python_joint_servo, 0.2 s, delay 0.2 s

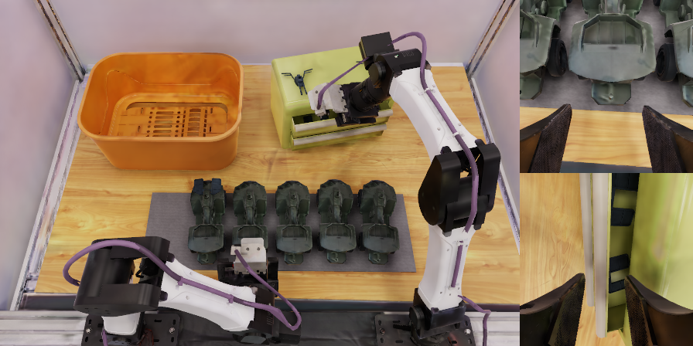R joints 14 116 112 -64 -20 -88, 455 -171 170, 24 41 -88, 92 20 35, 36. L joints -94 100 50 -53 -65 -104, 124 60 62, 91 4 -41, 4 -100 -1, 66. Camera -183 21 969, 51 2 -86, 1 -100 -1
right.servo_j([0.238, 2.021, 1.949, -1.117, -0.357, -1.542])
right.gripper.move(0.036)
left.servo_j([-1.633, 1.743, 0.879, -0.926, -1.143, -1.807])
left.gripper.move(0.066)

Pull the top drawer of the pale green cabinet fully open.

right.servo_j([0.231, 2.020, 1.947, -1.117, -0.380, -1.556])
left.gripper.move(0.067)
